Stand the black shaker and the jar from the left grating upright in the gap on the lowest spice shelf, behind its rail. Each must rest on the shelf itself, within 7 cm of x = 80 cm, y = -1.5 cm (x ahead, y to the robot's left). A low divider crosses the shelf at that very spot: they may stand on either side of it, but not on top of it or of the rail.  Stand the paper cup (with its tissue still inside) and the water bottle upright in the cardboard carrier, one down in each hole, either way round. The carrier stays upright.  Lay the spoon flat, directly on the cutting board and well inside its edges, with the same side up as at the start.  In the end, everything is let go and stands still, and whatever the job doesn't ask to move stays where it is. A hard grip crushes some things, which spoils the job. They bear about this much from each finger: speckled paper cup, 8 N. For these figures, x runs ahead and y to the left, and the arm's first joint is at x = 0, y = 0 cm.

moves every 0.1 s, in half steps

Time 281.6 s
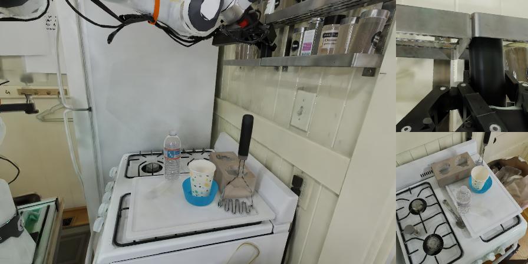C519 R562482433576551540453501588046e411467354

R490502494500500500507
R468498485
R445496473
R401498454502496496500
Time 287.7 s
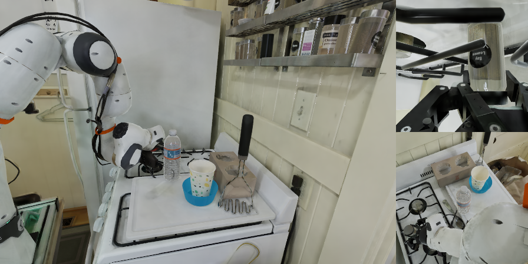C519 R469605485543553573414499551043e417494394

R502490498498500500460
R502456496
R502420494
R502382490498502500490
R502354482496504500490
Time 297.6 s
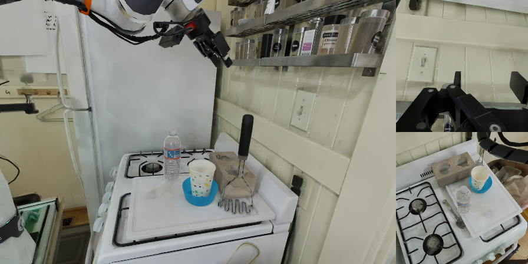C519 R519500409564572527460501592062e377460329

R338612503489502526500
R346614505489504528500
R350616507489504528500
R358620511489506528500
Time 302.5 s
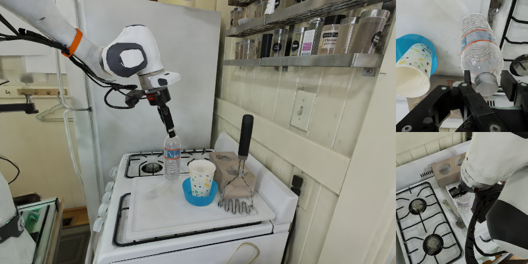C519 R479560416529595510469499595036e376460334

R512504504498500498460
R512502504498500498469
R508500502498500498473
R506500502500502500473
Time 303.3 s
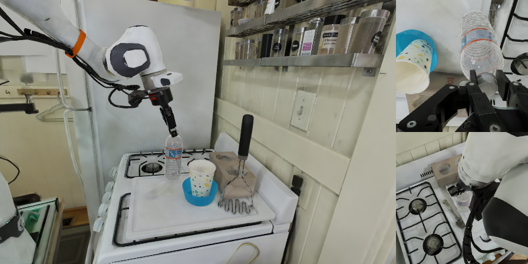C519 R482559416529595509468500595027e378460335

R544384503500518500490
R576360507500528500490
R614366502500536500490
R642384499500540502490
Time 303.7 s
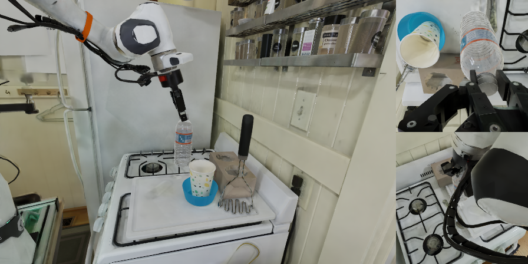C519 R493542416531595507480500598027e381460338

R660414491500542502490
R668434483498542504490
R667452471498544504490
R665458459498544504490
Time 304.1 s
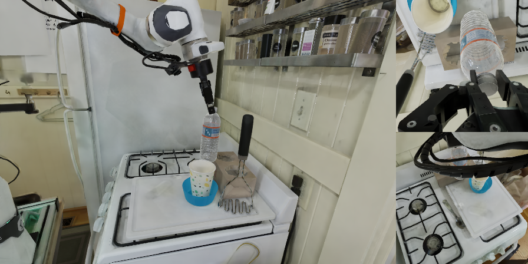C519 R517536411532595500501500600027e395461346

R647472455500540502490
R631482453500538502490
R593494468500532502490
R562500481500526502490
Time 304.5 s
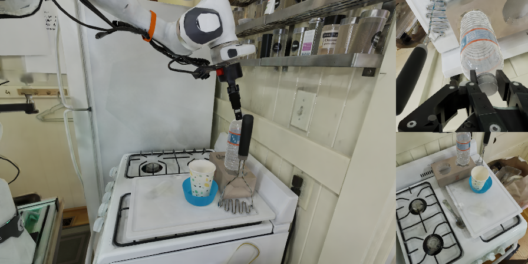C519 R538538402531595494518500598027e409466352

R528492497500516502490
R506478508500510502490
R492466510
R488460508
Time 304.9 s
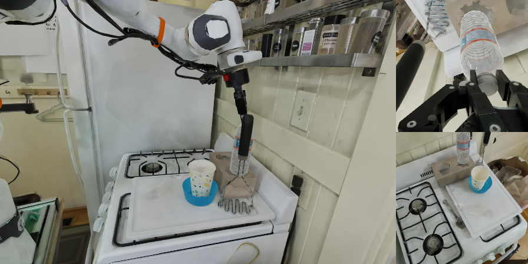C519 R542541402530595492523501597027e413468355

R484460506
R484464506
R484470508
R484478506
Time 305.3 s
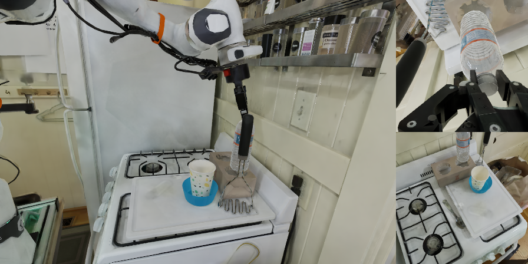C519 R541537402530595492524501597027e413468355

R486488504
R490496500
R494502498
R496504498
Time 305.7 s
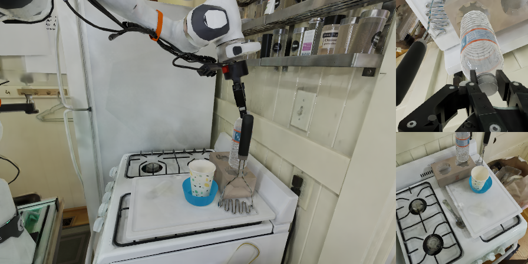C519 R540536403530595492524501597027e412468354

R496506498
R496506498
R498504498
hold
hold
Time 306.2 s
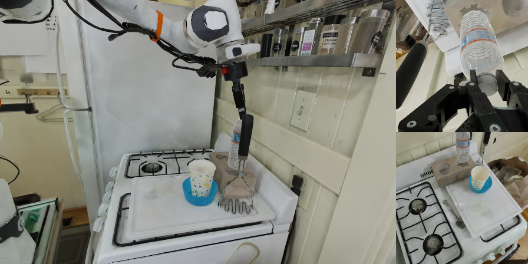C519 R540536403529595492524501597027e412468354

hold
hold
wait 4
R504522502
R504542504500500496490
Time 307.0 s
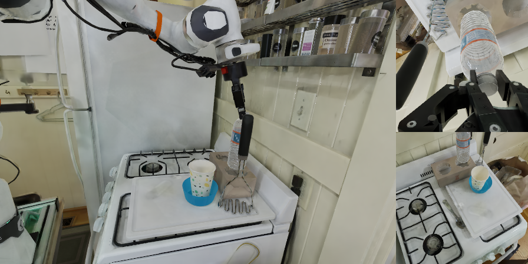C519 R539537403529595492524501597027e412467354

R504560506
R506570504
R506574504
R508570504
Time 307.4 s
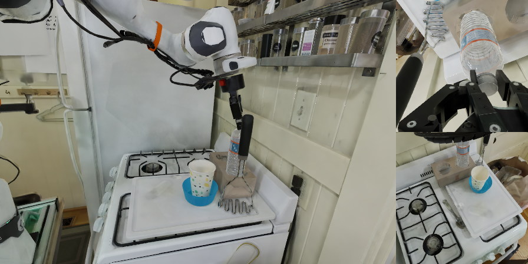C519 R539547403530595492524500597027e412468354

R510554504
R512546504
R512540504
R512536502
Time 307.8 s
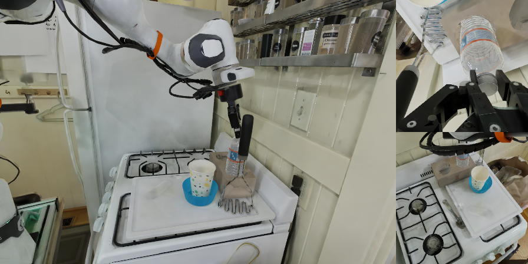C519 R538553403530595492524500597027e413468355

R512534502
R514524502
R514522502
R514520502
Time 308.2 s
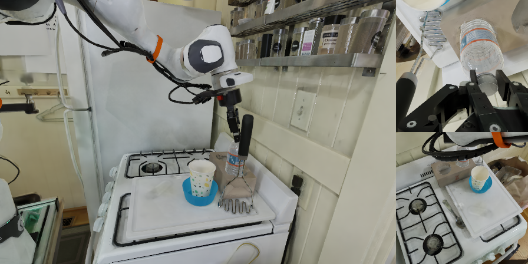C519 R538557403530595493524500597027e413468355

R514522502
R512524500
R514524500
R514518500
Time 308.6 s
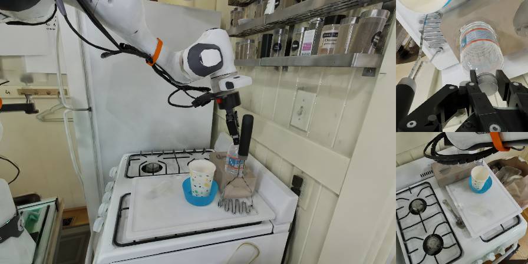C519 R537559403530595493524500597027e414468355

R516514502
R516510500
R516510500
R516510500
R516510500
R514510502
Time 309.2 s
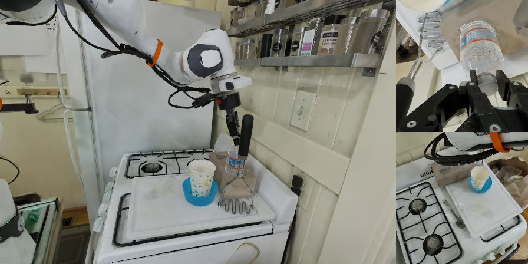C519 R538559403530595492524500597027e414468355

R512510500
R510510500
R508510502
R506510502
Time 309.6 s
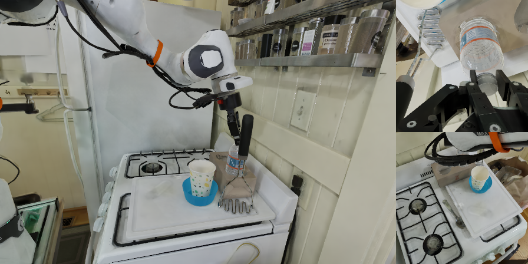C519 R539559403531595492524500597027e414469355

R504510502
R500510502
R498510502
R496510502
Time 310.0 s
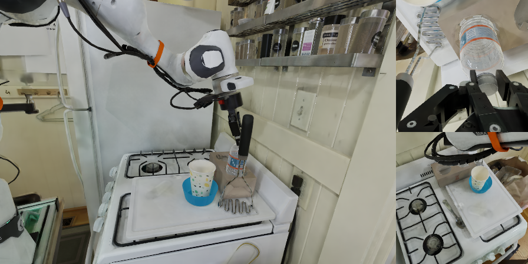C519 R540559403532595492524500597027e415469356

R496510502
R496510502
R496510502
R494510502
R494508502500500502528
R492506502500500502528
R492504502500500502528
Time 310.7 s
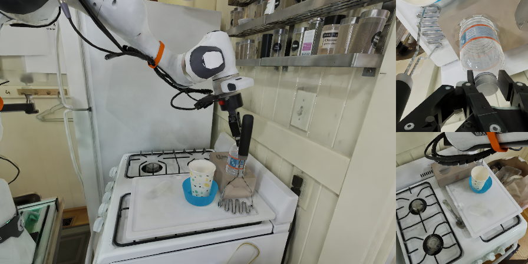C519 R540560403531595492524501597038e415469356

R492496502500500502521
R480468504500498500512
R468442507500498498500
R422430506498498486532
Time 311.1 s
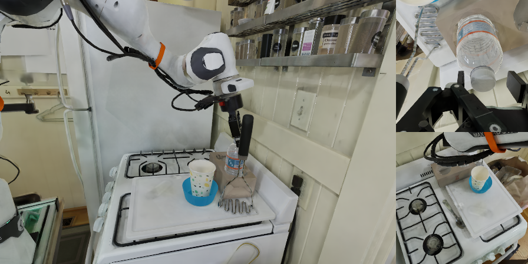C519 R540559404532594491524501597056e414469356

R376426500493496474532
R330454481491494464530
R297484462493490456520
R289526438495484456511
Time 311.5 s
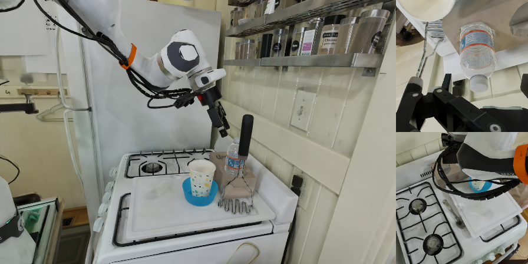C519 R526554405551585487522502598085e400463349

R288554422497478458500
R304582412499470466500
R324596405501466472500
R360600413502464478500
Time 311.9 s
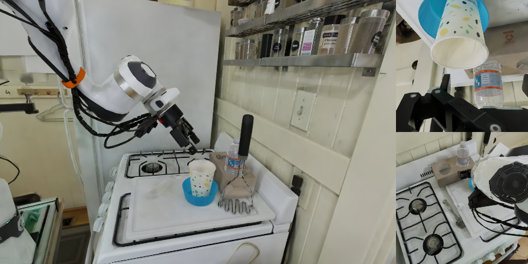C519 R503568397567574495506501600086e384460339

R390600422502466484500
R431582445502472488500
R459568465502478490500
R480542480502486494500
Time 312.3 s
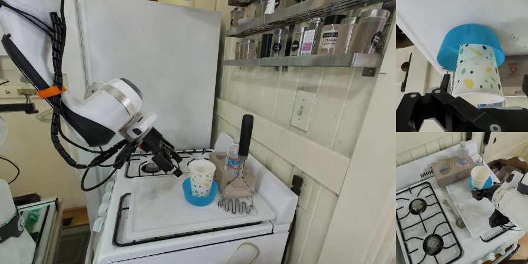C519 R493581389572569505492501600086e383460338

R492520490502494498500
R496500498
R500488502
R500484502
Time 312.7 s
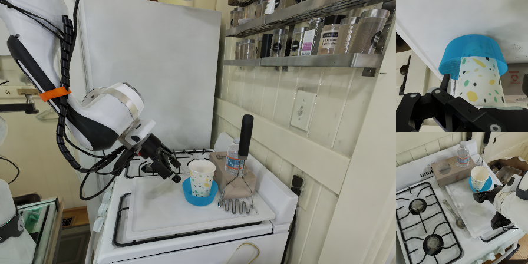C519 R492584388572570506491501600086e385460339

R498484500
R498486500
R498488498
R498488496
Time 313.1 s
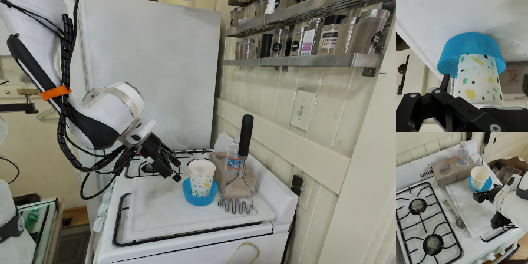C519 R492584389572569507490500599086e385460339

R498490496
R496494496
R496498494
R494502494
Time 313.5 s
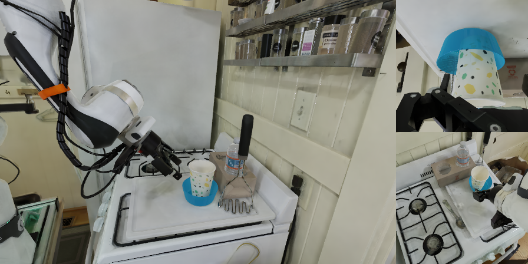C519 R492582389572569508490500599086e384460339

R494504494
R496504496
hold
hold
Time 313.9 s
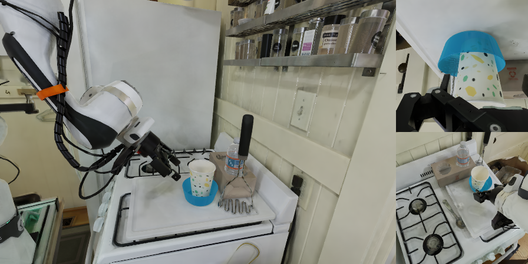C519 R492582388572569508490500599086e384460338

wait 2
R528514501500500496500
R554526503500500490500
R574534507502502490500
R584540516500502490500
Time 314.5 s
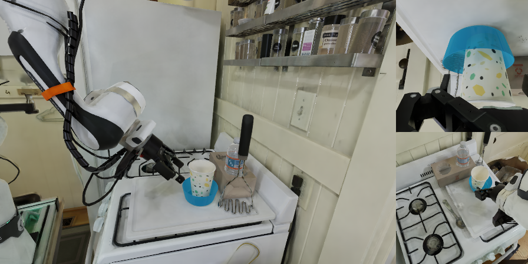C519 R496583386575566508490500599086e387460340

R585538526
R583534530
R569526529
R556522525
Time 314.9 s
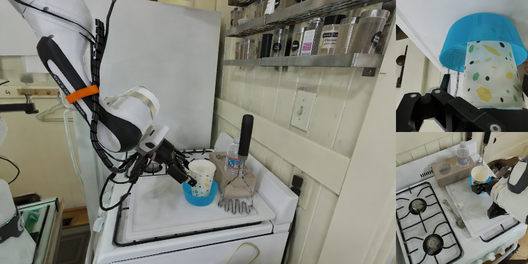C519 R505586387576565507490500600086e395461343

R538518521
R526516519
R518514520502500500495
R516514518502500500495
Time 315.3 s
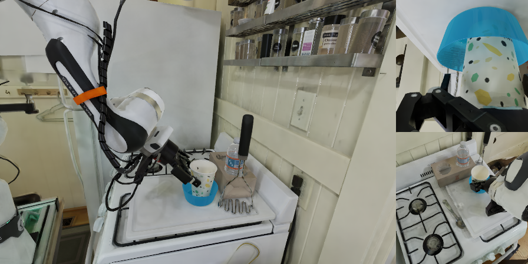C519 R507586388576565507491500600083e398462345

R516512518
R516512518
R514512516
R510510512
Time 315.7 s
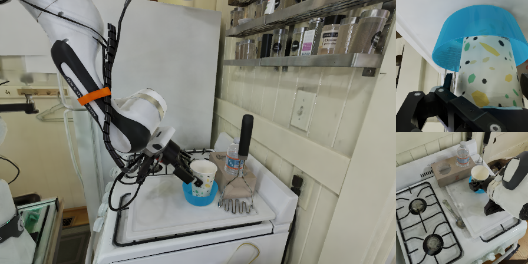C519 R509587389576565507490500600081e400462345

R506498508
R504486506
R504464504
R500446502
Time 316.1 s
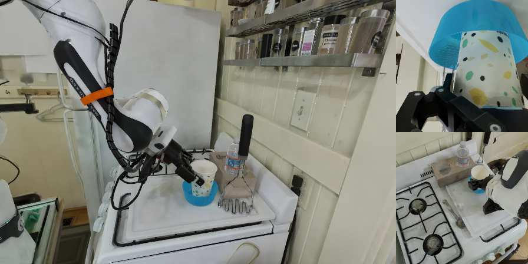C519 R510586390576564508491500600081e399462345

R492414498
R482388492
R480356490498500500500
R476338486498504500500
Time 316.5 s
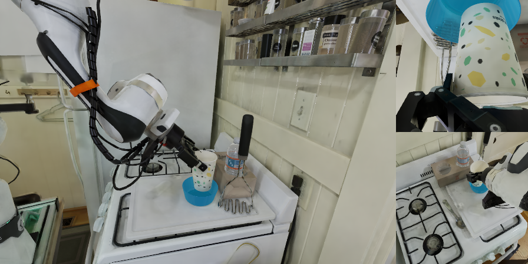C519 R512572391576564507492499600081e392461341

R478334494498510500500
R476372496498510500500
R478372508496514500500
R497388534494526500500
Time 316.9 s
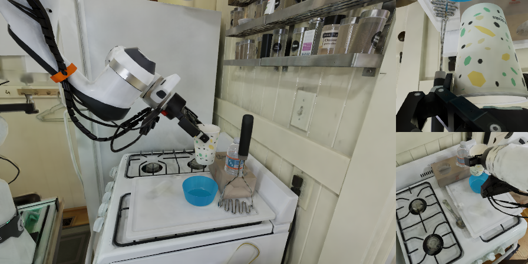C519 R512549394577564503499496600081e379460336

R513390568492536502500
R536432609492534502500
R559476637492528504500
R585540642494512506500
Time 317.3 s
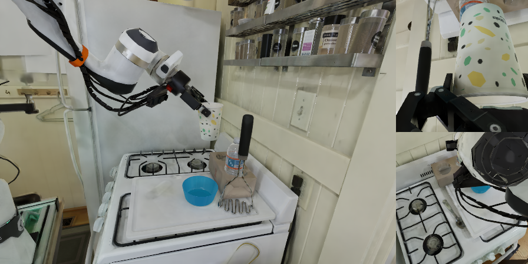C519 R516536408578562491513498599081e382460341

R603588638496502508500
R606614616498492508500
R602620596496486506500
R577600571498484504500
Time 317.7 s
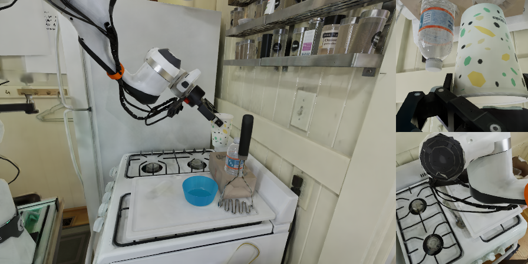C519 R528551425577564493509501600081e401464353

R559580551500484502500
R539544527502490500500
R522518514502494500500
R512502508
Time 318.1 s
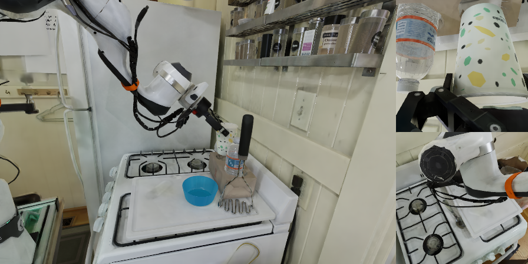C519 R534559429577564496505501600081e410467357

R506494504
R504496502
hold
hold
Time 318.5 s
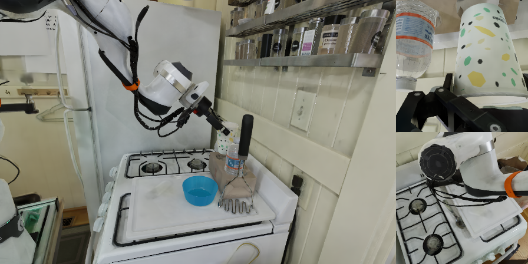C519 R534558429577564497504500600081e410468357

hold
hold
hold
R496502502
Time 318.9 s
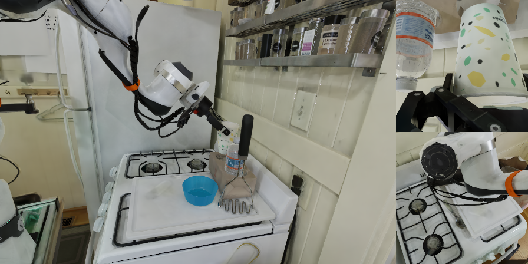C519 R535558429577564497504500600081e411468357

hold
hold
hold
hold
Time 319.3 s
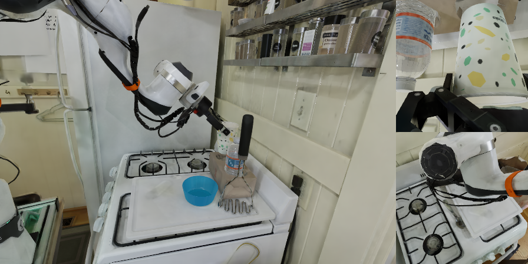C519 R534558430577564497504500600081e411468357

hold
hold
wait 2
R504520500502500502500
R510540500502500504500
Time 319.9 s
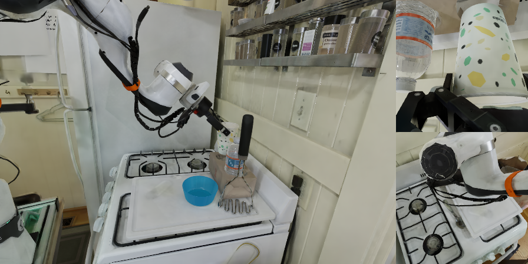C519 R534559429576565497503500600081e411468357

R512560502504500504500
R516572504506502504500
R514576506508502502500
R514570508508502502500
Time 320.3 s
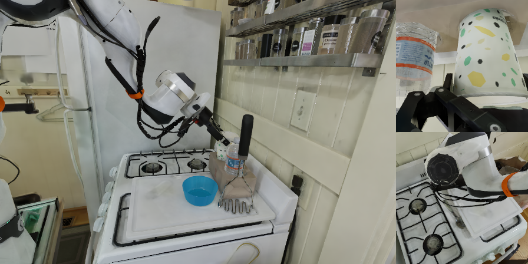C519 R535570429575566497503501600081e415470359

R512550508506502500500
R512540508506502498500
R512532510506502498500
R510530510506502498500
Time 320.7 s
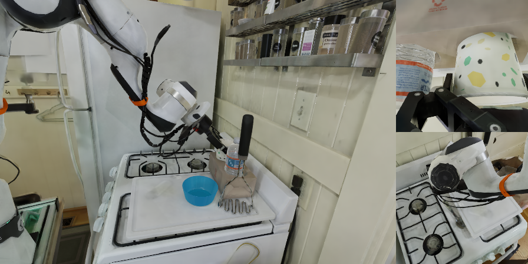C519 R535577428574567497503501600081e419472361

R510526508506502498500
R510516508506502498500
R510512508506502498500
R508512508506504498500
